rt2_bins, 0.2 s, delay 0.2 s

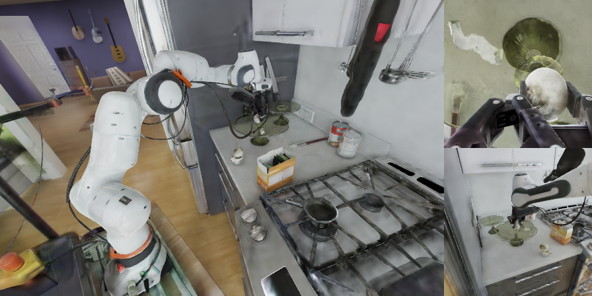R 761 100 152, 20 -4 -98, 20 98 0, 41. Camera 50 -480 589, 50 66 -56, 75 -65 -10

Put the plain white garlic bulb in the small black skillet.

0 105 88 134 128 128 122 251
